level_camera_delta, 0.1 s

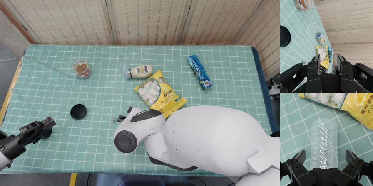R -42 816 174, 2 93 38, 89 15 -44, 85. L -356 637 135, 67 28 69, 26 -96 14, 36. Camera 860, -1 93 37, 100 2 0

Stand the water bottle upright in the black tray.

R496511504499500499500 L500500500500500500499
